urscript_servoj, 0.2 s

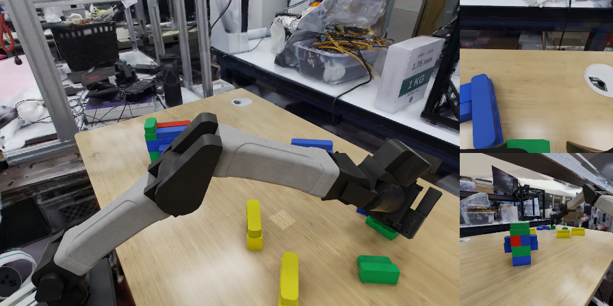R joints -18 146 124 -14 -22 -16, 637 -155 47, 83 12 -55, 15 -99 2, 74. Camera 161 -406 514, 34 76 -55, 90 -43 -5
servoj([-0.3174, 2.5478, 2.1626, -0.2497, -0.3804, -0.2848])
rq_move(0)

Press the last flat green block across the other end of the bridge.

servoj([-0.3115, 2.5519, 2.1508, -0.2593, -0.3680, -0.2795])
rq_move(1)
